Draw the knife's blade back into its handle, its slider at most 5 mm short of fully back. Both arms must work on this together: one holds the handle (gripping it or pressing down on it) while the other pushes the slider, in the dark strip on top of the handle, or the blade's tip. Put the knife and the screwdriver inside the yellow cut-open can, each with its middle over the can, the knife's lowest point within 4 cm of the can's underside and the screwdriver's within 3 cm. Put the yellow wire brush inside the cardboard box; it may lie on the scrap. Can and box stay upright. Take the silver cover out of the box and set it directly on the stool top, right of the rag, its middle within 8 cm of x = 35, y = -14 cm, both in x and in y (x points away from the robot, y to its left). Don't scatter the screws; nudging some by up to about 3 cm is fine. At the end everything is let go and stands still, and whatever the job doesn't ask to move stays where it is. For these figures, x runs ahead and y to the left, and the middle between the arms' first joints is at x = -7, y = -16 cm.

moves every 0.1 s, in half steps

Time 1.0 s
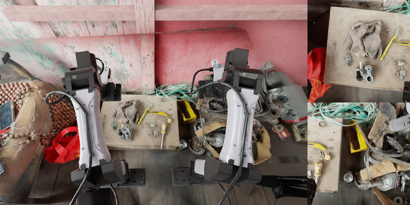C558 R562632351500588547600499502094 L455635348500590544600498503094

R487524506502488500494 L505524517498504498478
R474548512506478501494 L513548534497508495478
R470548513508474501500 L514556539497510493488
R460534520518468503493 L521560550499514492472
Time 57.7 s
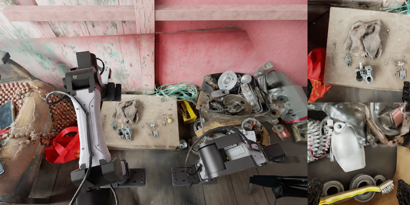C558 R619699314530581550595471491080 L455635348500590544600499503093

hold
hold
hold
hold
R504520511498496510500
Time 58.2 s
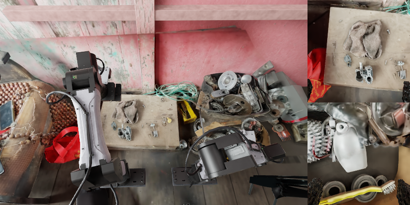C558 R619699315529581550595471491080 L455635348500590544600499503093

R507544521495492519500
R508562530494490525500
R501568533492488527500
R497560534493488521500
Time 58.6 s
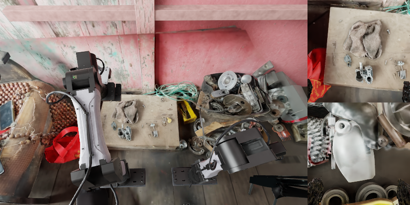C558 R621708318516586548599484495080 L455635348500590544600499503093

R499554530495488519500
R498550528495490517500
R498550526496490515500
R493534519496492512500
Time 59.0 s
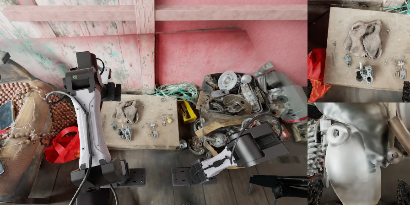C558 R622715322506588547600493500080 L455635348500590544600499503093

R492520513497496506500
R491510507
R491508505
R491508503500498502460
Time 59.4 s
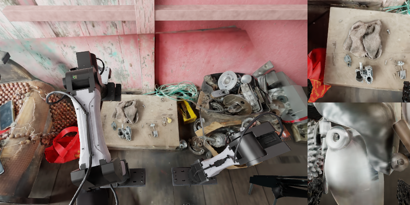C558 R622716323505588547600494501070 L455635348500590544600499503093

R491508503500498502460
R493508503500498502460
R496508501498498502460
R496508501498498502460
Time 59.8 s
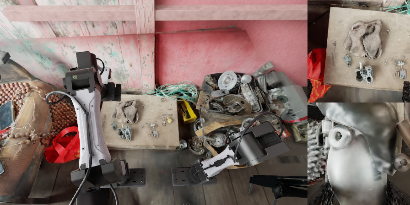C558 R621716323504588547600495501054 L455635348500590544600499503093

R496508501498498502460
R496474489502502488490
R497440479506508477490
R495404467510512463490
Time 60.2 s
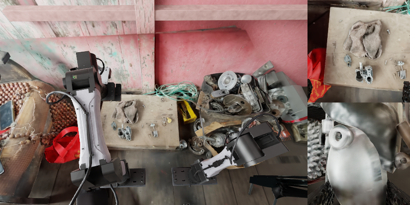C558 R620713322509587548599489501053 L455635348500590544600499503093

R501378456511516455490
R507384453511518455490
R508398451510518461490
R500442464505514479490
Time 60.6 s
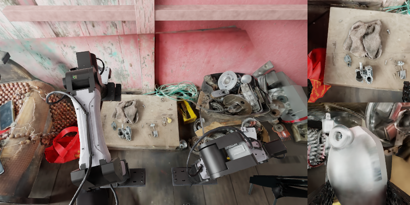C558 R621695318532579552594466493053 L455635348500590544600499503093

R496472475502508490490
R496492485
R496496485
R498494488
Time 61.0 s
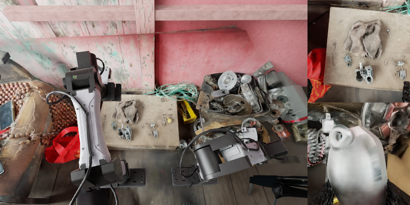C558 R621694317533578552593465492053 L455635348500590544600499503093

R498494488
R500492490
R501492492
R503494496
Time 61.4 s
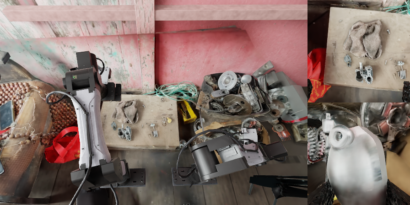C558 R620693315535578552593464491053 L455635348500590544600499503093

hold
hold
hold
R474494512500498502490
R447488526501496506490
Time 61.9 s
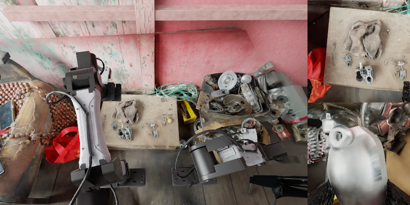C558 R619692316535578552593464491053 L455635348500590544600499503093

R439486529501498508490
R430486535500498512490
R426492533499500516490
R420494534497500518490
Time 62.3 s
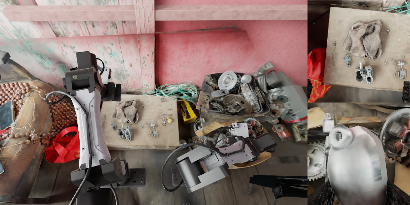C558 R608688322531578555594465496053 L455635348500590544600499503093

R442498521498504516490
R442498519498506516490
R438498523496506515490
R424492533496502515490
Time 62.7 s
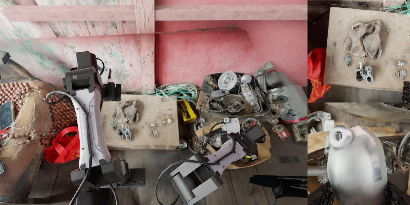C558 R597686328525579556595470500053 L455635348500590544600499503093

R446494522498506512490
R451496519496508514490
R448494522496508512490
R432488532496504512490
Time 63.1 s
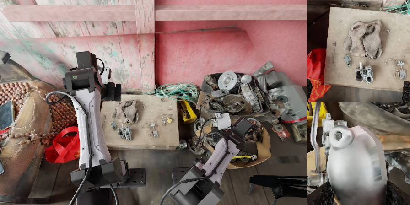C558 R586686332518581556597476504053 L455635348500590544600499503093

R456486523499508508490
R462484524499512508490
R459482532501512508490
R443476544503508507490
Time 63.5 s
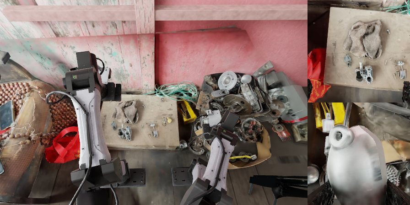C558 R575686336511583554598482508053 L455635348500590544600499503093

R462474537505508505490
R467470539506512503490
R464468547506512503490
R446468558507508505490
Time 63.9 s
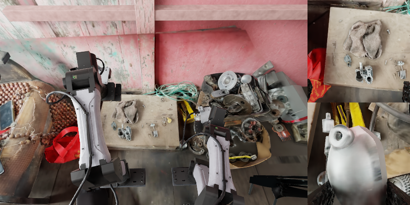C558 R565686340506585553598486511053 L455635348500590544600499503093

R466472549508510503490
R469472554510512504490
R461470565512512504490
R443468578514506504490
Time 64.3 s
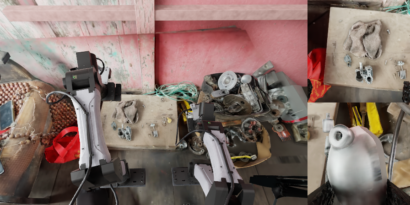C558 R555688343501587549599491513053 L455635348500590544600499503093

R461466571518508503490
R462466573520510503490
R455470578519510505490
R436474587519506507490
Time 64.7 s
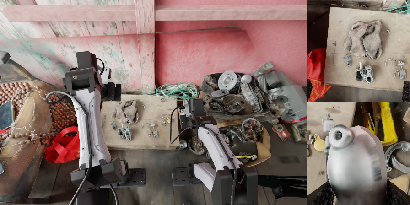C558 R548688347498587549599494515053 L455635348500590544600499503093

R453470578519508505490
R453470580521508505490
R446472585521508505490
R429480590521504507490
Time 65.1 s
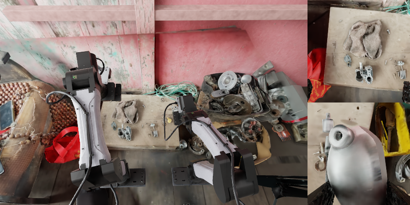C558 R538691353494587548599498517053 L455635348500590544600499503093

R447478579521506507490
R447476581521506509490
R440478584521506509490
R421482593521504509490
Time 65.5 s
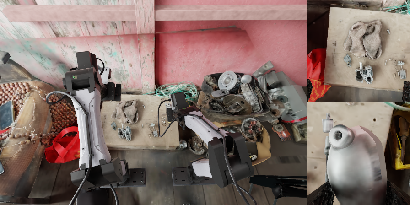C558 R529693359490587548598501518053 L455635348500590544600499503093

R439480577521504509490
R439480579521506509490
R434482583520506511490
R415490590519502511490
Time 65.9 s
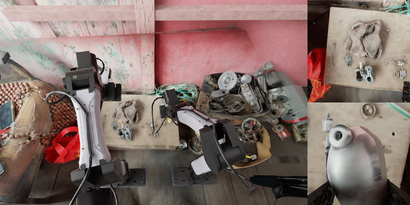C558 R520695365486586549598505520053 L455635348500590544600499503093

R436486575519502509490
R438494573517502509490
R436504573513502508490
R436508571511502508490
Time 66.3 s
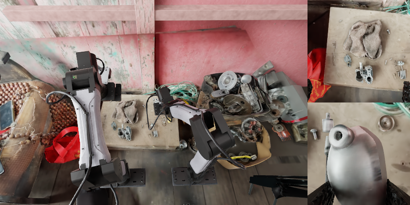C558 R513698370484586549598506521053 L455635348500590544600499503093

R444522562508502503490
R453526555506502501490
R462520551506502501490
R467520545506502501490
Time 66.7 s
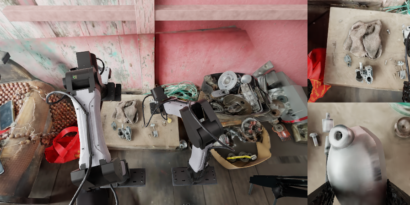C558 R508706374485588544597506522053 L455635348500590544600499503093

R471518542506502501490
R471518542506502501490
R474516538506502501490
R474512534508502501490
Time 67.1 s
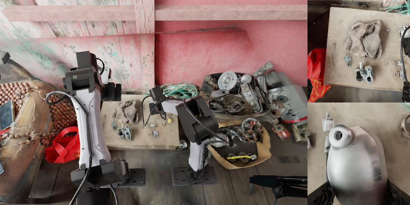C558 R507710375486590542597505522053 L455635348500590544600499503093

R477508533508502501490
R477508533508502501490
R477510533508502501490
R477510533508502501490
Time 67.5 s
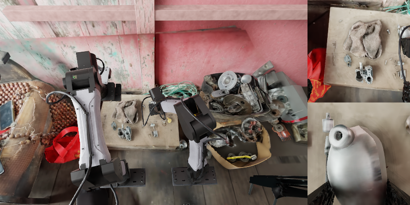C558 R507713375487591540597505522053 L455635348500590544600499503093

R479508533508502501490
R479502533510502502490
R479502529510502502490
R480502527508502501490
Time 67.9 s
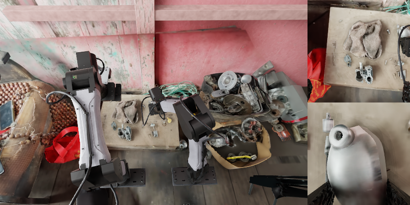C558 R507713375487591540597505522053 L455635348500590544600499503093

R482502527508502501490
R482502527508502501520
R482502527508502501520
R484502522508502501518
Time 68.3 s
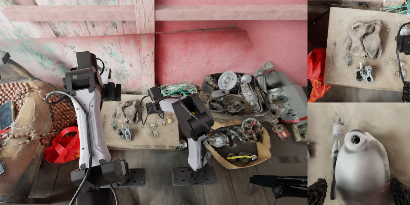C558 R505713377486590541597505522071 L455635348500590544600499503093

R494502511
R503502507
R506502503
R506502501
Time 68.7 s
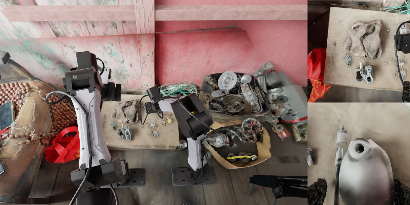C558 R504713379486589544598505522072 L455635348500590544600499503093

R504502499
hold
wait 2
R504470488504500503500
R507440479511500506500
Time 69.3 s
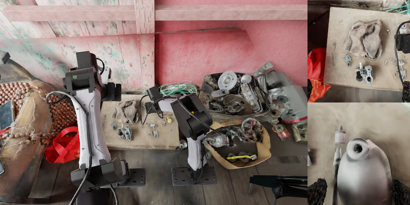C558 R504713379486589544598505521072 L455635348500590544600499503093

R511406469519498511500
R512376459524498514500
R511360457532496517515
R512362451532496517515
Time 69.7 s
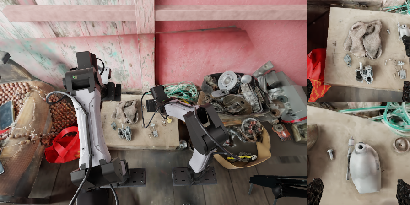C558 R505697376480582554597509522079 L455635348500590544600499503093

R514384450528496515515
R513400455524496514508
R512446465513498508500
R511482471
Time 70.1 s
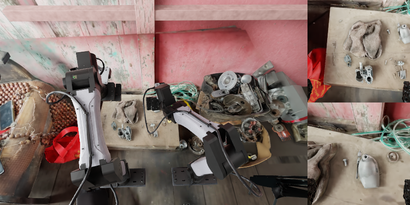C558 R506677372473569567596514525093 L455635348500590544600499503093

R508506477
R508512477
R507510479
R507510479
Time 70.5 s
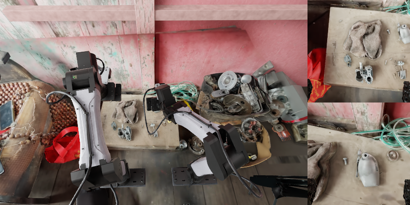C558 R507678371473570567596513525093 L455635348500590544600499503093

R505506483
R502498488
R501496494
hold
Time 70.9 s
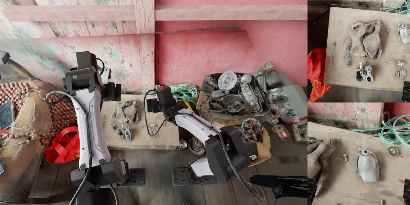C558 R507678369473570566596513526093 L455635348500590544600499503093

hold
hold
hold
hold
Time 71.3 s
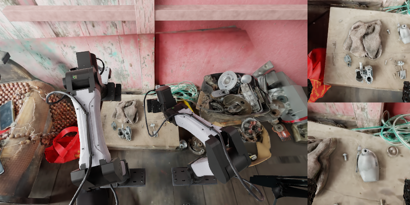C558 R507678369473570566596513526093 L455635348500590544600499503093

hold
hold
hold
hold
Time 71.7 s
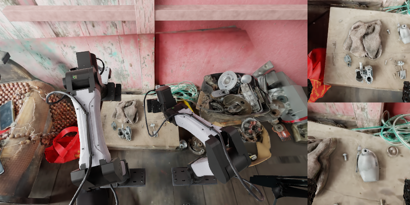C558 R507678369473570566596513526093 L455635348500590544600499503093

hold
hold
hold
hold
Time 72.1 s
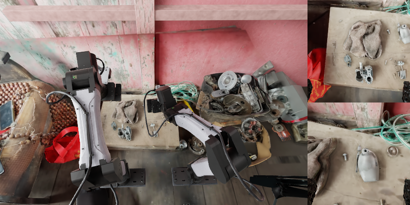C558 R507678369473570566596513526093 L455635348500590544600499503093

done
